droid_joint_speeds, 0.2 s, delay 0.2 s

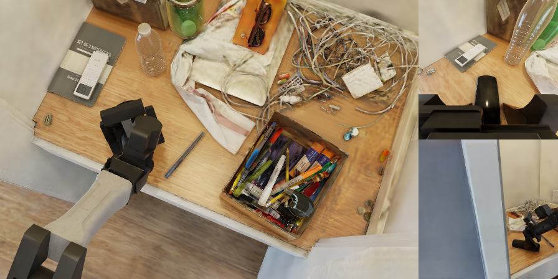R joints 3 130 84 0 -32 -29, 526 103 23, 55 57 -61, 72 -70 -1, 74. Camera 360 -186 1007, 23 11 -97, 45 -89 0

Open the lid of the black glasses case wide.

[0.00, 0.00, -0.01, 0.01, 0.00, 0.00, 0.00]
